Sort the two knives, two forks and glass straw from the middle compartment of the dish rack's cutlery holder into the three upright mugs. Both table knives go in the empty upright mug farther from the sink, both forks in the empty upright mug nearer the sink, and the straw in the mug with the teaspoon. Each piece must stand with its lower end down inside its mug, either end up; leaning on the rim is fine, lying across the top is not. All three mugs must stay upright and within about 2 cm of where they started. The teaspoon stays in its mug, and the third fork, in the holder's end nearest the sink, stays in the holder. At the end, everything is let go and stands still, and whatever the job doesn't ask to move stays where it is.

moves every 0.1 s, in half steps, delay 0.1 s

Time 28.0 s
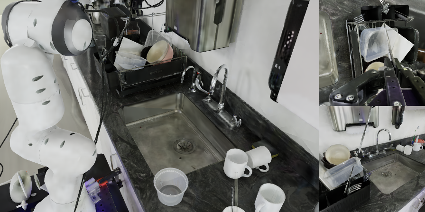C537 R471591534477588542468452582004e434553400

R546510405
R533512427
R531502427
R531494425
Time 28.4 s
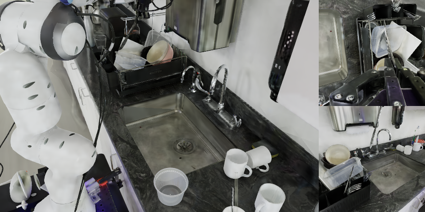C537 R477590523478588542468453582004e432552393

R534488421
R530490436
R537472425
R543456412
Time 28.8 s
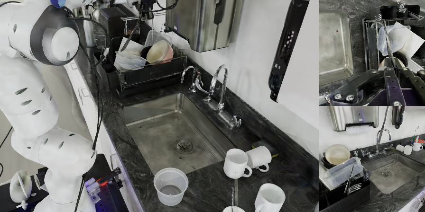C537 R481587513477588542467452582004e431551387

R535464431
R528476454
R516492482497502494496
R512506498497502494496
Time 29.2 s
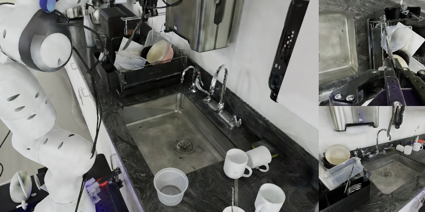C537 R484581504477587543468452581004e430551383

R513510504495502495496
R513510504495502495496
R511510507
R507506509
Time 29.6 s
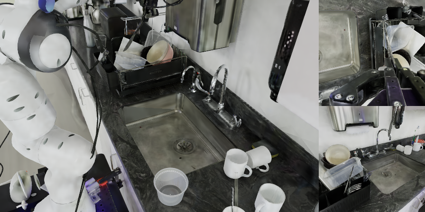C537 R485582503479589541467454582004e430551383

R505502509
R503498508
R503494508
R503494506
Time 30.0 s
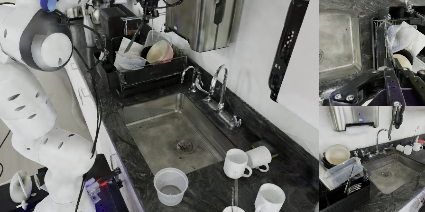C537 R485583504479589540466455582004e430551383

R503494506
R503498504
hold
hold
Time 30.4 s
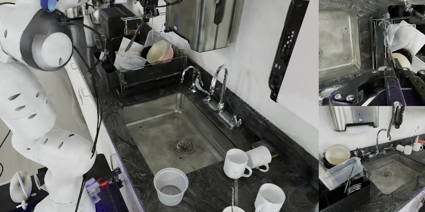C537 R485582504480589541467454582004e430551383

hold
hold
hold
R515508494500502498496e500500498
R557528476495506491496e502500500
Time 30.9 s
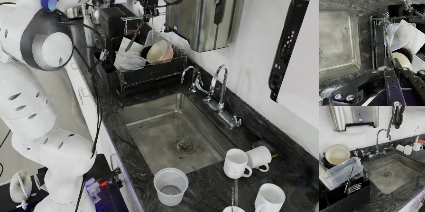C537 R486582504480589541467454583004e430551384

R618556448489510477496e504500503
R684588409479516466496e507500507
R734612362472516455496e509500509
R675588388477508467496e507500505
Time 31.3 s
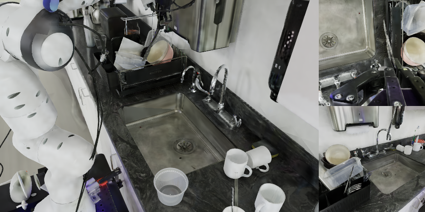C537 R509591494499594533469468590004e431551385

R687594355471504463496e509500505
R702596314460500459496e513502504
R654574349468498468496e508500501
R663582311460496469496e512502500
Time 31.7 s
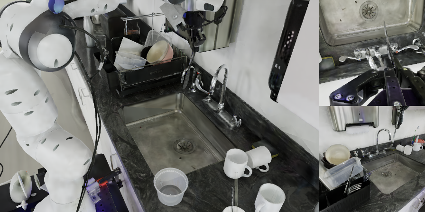C537 R540605471520597516471491595004e434552386

R667582278449492466496e514502500
R622564325460490475496e510502497
R617568301455486480496e512502496
R607564288449482482496e513502494
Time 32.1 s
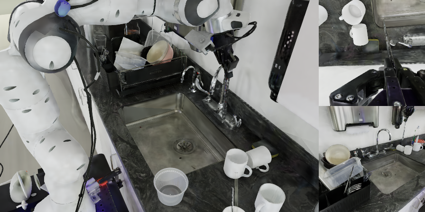C537 R562615443535594494471516594004e437552387

R603564271443480483496e515502494
R584564281448478491496e515502492
R558554323457478496496e511502492
R529540379470482500496e505500493
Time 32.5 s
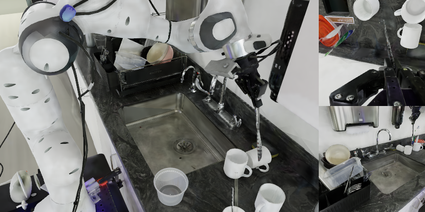C537 R578623411544585472469544584004e440553387

R508524436482486502496e497500494
R495512474491488505496
R491506491495490505496
R491504491497492504496
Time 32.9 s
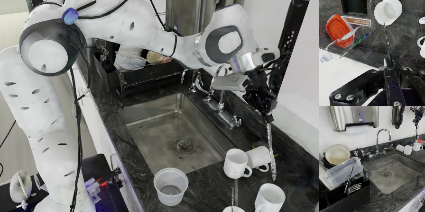C537 R580625404545583468466549580004e441553386

R490504487497494504496
R490504485497494504496
R490504485499494504496
R491504491
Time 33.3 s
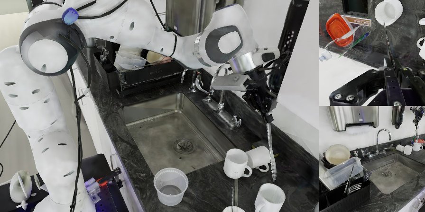C537 R580626403545583468464550579004e441553386

R492502497
R492500501
R493498505
R495498505
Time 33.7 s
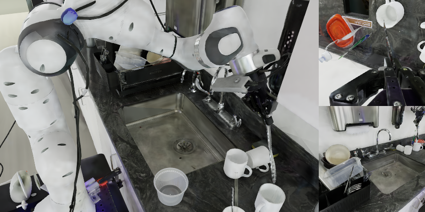C537 R580626402545584468463550578004e440553386

R496500503
hold
hold
hold
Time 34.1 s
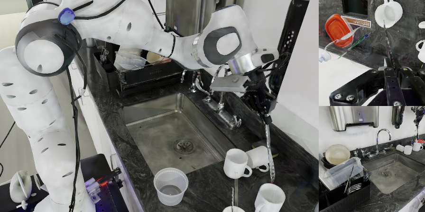C537 R579626403545584469463549579004e440553386

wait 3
R513536490498502498496e517504506
R526618470e546512516
R532696451496502501496e578520526
R527710448494504501496e586524529
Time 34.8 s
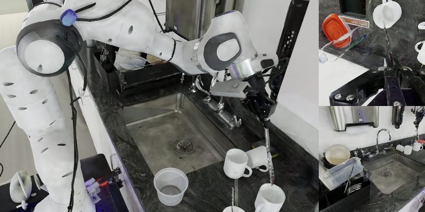C537 R580636400545584470461549578004e443553387

R520656465494504501496e570520523
R514580486
R514518500497504496496
R508496503497504496496
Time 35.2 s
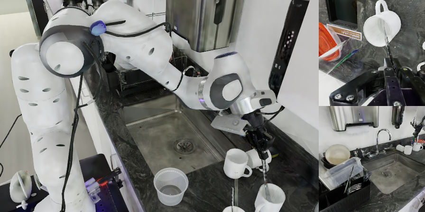C537 R582656395543585469460549577004e450555389

R508496501499506496496
R508496501499506496496
R508496501497504496496
R506498501
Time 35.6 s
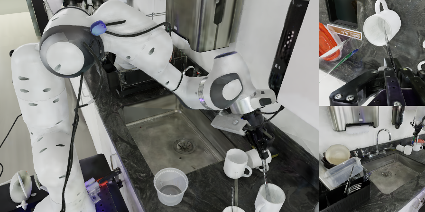C537 R582656396544584468462549578004e451555389

R506498499
R504500497
R503502496
R501502496
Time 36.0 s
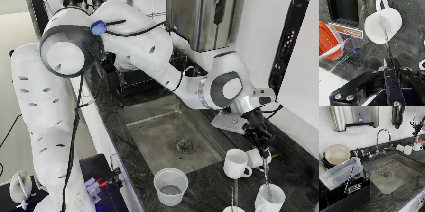C537 R583655396545583468463550578004e451555389

R500504498
hold
hold
hold
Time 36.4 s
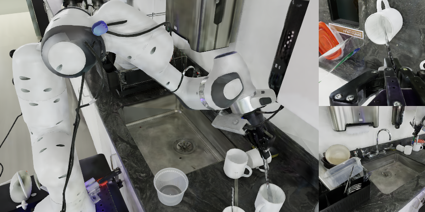C537 R583656396544583467463550578004e451556389

hold
hold
hold
R498498502500500500526
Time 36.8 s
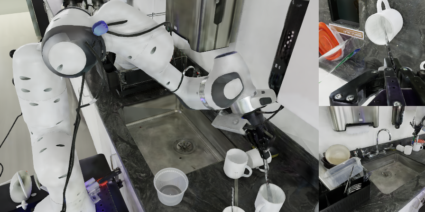C537 R583656395544583467463550578004e451556389

R498500502500500500526
R498498502500500500524
R498498500500500500514
R487478508500500500505
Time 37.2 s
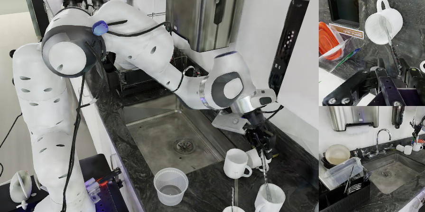C537 R583655396544583467463551578030e451556389

R476458517
R456448536
R438444550
R432454551504500497500
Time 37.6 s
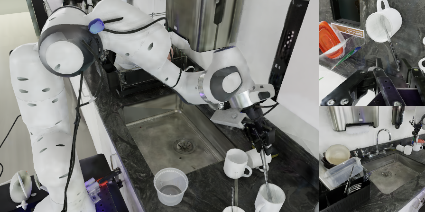C537 R581650399544583466463551577030e448555389

R422472555
R414488556
R413496556504500499500
R411488558
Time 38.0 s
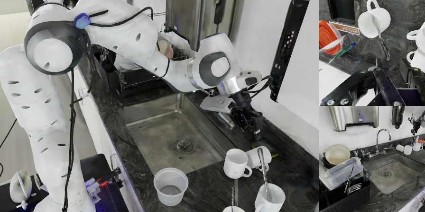C537 R572646409545583467464551578030e441553387

R413478556504502497500
R420472551
R436478533
R431464539
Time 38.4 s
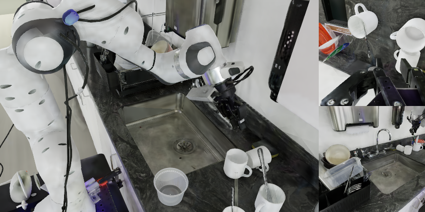C537 R563642418546582467466551579030e435552386

R422452549
R433460541
R447476527
R467496508
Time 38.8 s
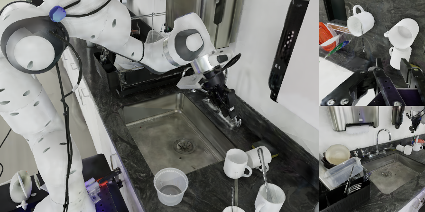C537 R556635424548581466466553578030e430551384

R478510499
R480516499504500503500
R482514498504500503500
R484510498
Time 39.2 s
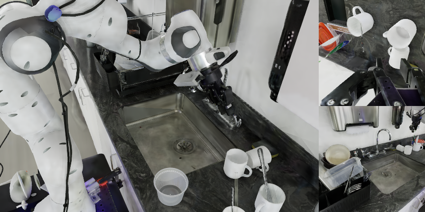C537 R554635424547582466466552578030e428551384

R490504501
R494500501
R500498502
R503500504
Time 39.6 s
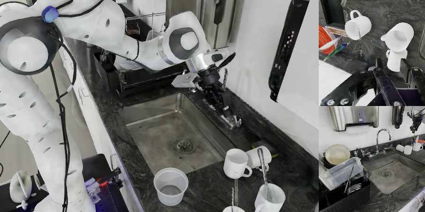C537 R553636423546582466467551579030e427551383

R505500505
R505502505
R504502503
R504502503
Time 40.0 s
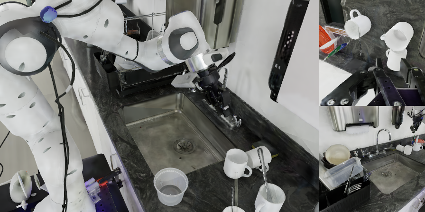C537 R553636424546582467466551579030e427551383

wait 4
R502502512502500502500e504500503
R494502543510502501500e509500507
R482504591521506503500e516500512
R465506648531510506500e525502521
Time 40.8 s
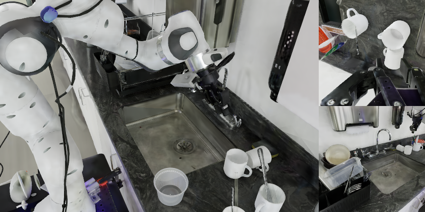C537 R551636428546584471465547581030e427551383

R444504701541516509500e533502534
R419504747550522514500e540504545
R389502779555526521500e542506557
R418500704539520517500e535506548
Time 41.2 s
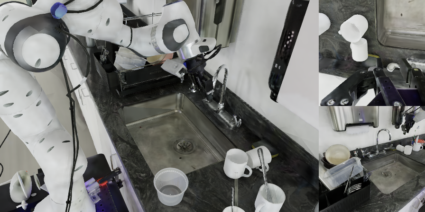C537 R538637462538592491468522592030e430551386

R393498716539522523500e531508554
R357494733543526533500e528510561
R387492682534522528500e523508551
R345488706533522534500e520510560
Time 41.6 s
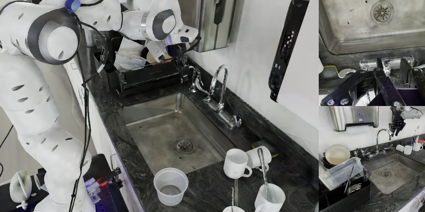C537 R518636494525596510474497596030e432552392

R307484717534524544500e517512566
R348486667525520537500e513512555
R315482673522520544500e510514561
R290476671521522550500e504516564
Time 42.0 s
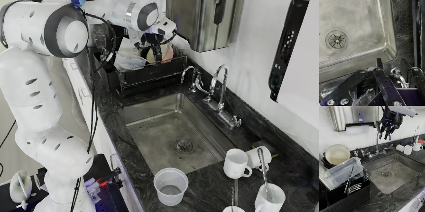C537 R491633521508597524483477596030e433553399

R337480628513518541500e505514552
R317476627510516543500e499514557
R311474615508516545500e493516555
R304472606504516548500e491516556
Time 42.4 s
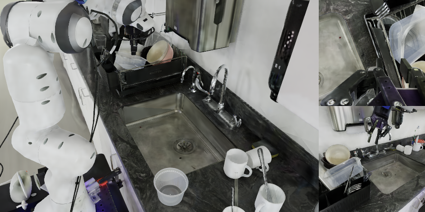C537 R462629541488593534495465594030e432554405

R324474588501514540500e490516550
R377482561498512531500e493512539
R436492535494510519500e498510529
R480498519495508511500
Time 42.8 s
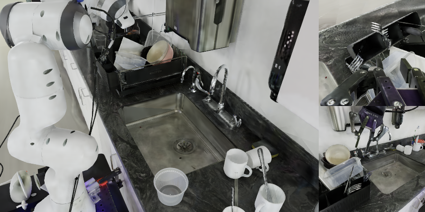C537 R439625551474589537504463593030e431556409

R497500510495508507500
R499500506495506507500
R495500507495506505500
R493500507495504505500
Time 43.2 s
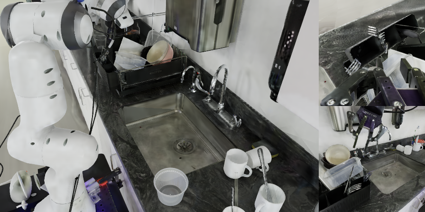C537 R439625552473589538506463593030e431556410

R493500505495504505500
R494502501494502503500
hold
hold
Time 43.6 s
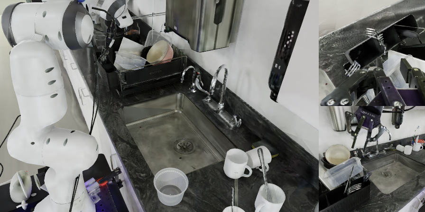C537 R439625553473589536508464593030e431556411

hold
hold
hold
hold
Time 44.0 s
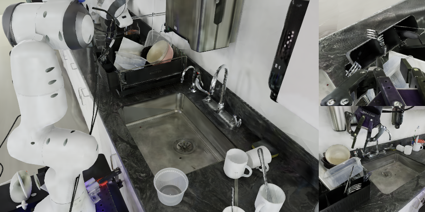C537 R438625553472589536508465593030e431557413

hold
R490538517e501508522
R466610551498498498500e502528564
R454646565e503540584
R462624561e502536574
R477578543
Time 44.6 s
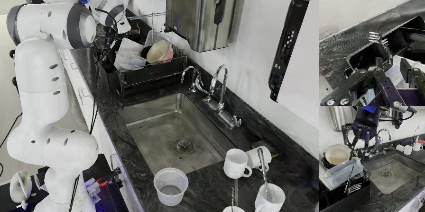C537 R433641558472590532506468595030e431559418

R495524527
R504490518506502499500
R504480514506502501500
R503486510
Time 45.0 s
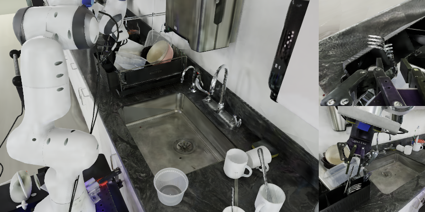C537 R432644561472590532506468595030e431562423

R503494504
hold
hold
hold
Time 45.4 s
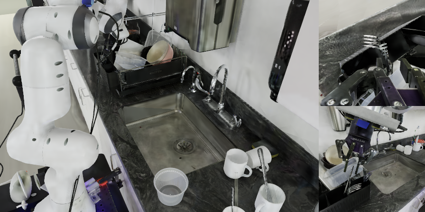C537 R433643561472590534507467594030e431562423

R500504498
R499504496
R499504496
R497504496
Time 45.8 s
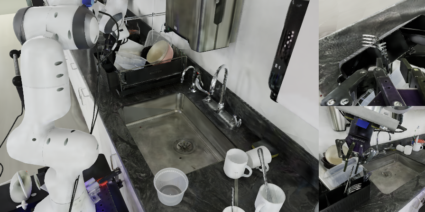C537 R433644562472590534508467594030e431562423

R497502496
hold
hold
hold
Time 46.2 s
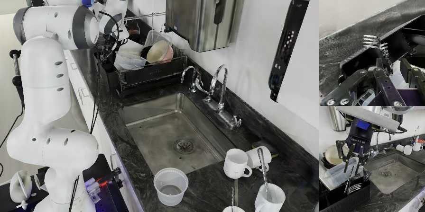C537 R432644561472590534508467594030e431562423

hold
R500498498502498498470
R500498498502498498470
R500498498500498498474
R501500496500500500484
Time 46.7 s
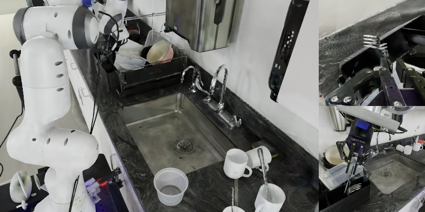C537 R432644561472590534507466594007e431562423

R502500498500500500493
R502500500
R509476489
R516450480
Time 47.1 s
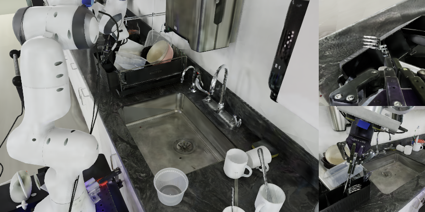C537 R432644561472590534507466594004e431561422

R527412462
R535382447
R540364434
R543358430
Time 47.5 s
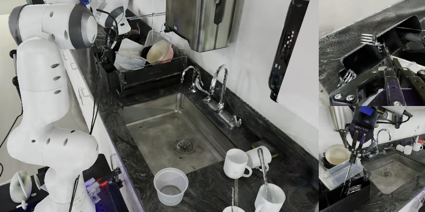C537 R437630557472589537508464593004e431558415

R544358432494498499496
R544360438494500499496
R545364442494500499496
R545366446494502499496
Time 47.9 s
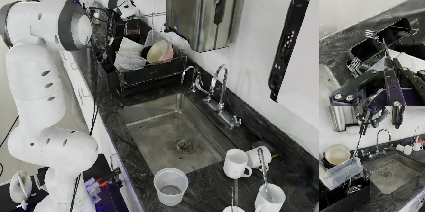C537 R443608546471588537506463593004e431554405

R550378435492502499496
R555388424490502497496
R558426418488502498496
R555458414488500498496
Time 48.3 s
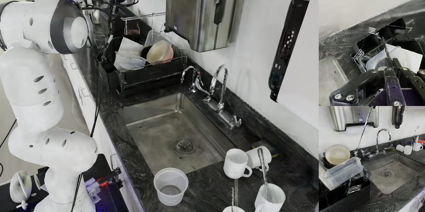C537 R449590536471589536506464593004e431553399

R553486412488500498496
R540500436490498499496
R537506431490498499496
R539508424490496497496
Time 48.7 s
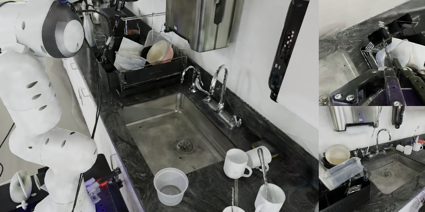C537 R456588526471590533506467594004e430552393

R543506412490496497496
R535502427492498497496
R536500423492498499496
R537500416490498499496
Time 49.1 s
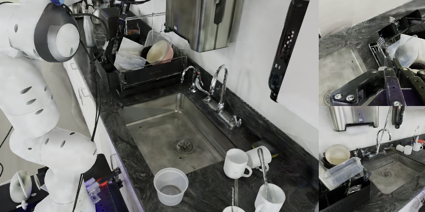C537 R461588516471591531504469595004e429551388

R544502407490496497496
R537502427490498497496
R539502424492498499496
R538502420490498499496
